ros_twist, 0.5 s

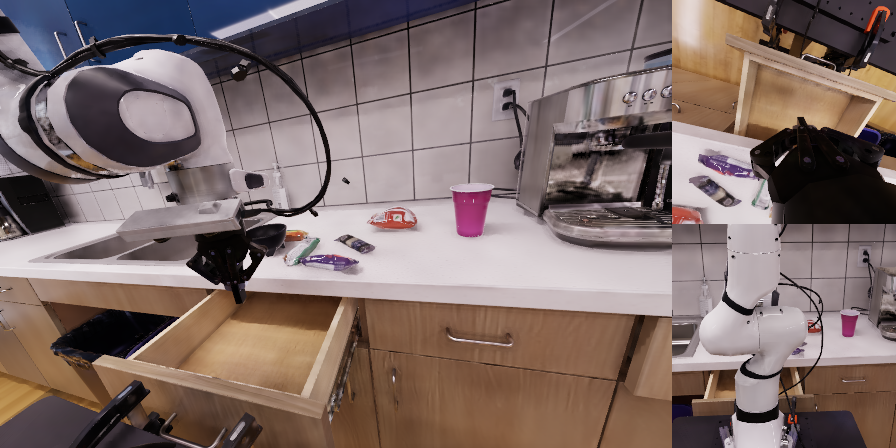R 355 -16 33, 2 1 -100, -32 95 1, 0. Camera 84 -306 245, 90 32 -30, 30 -95 -13

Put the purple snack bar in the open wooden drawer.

twist: {linear: {x: 0.175, y: -0.117, z: 0.058}, angular: {x: -0.01, y: 0.00, z: 1.17}}
gripper: {position: 0.000}
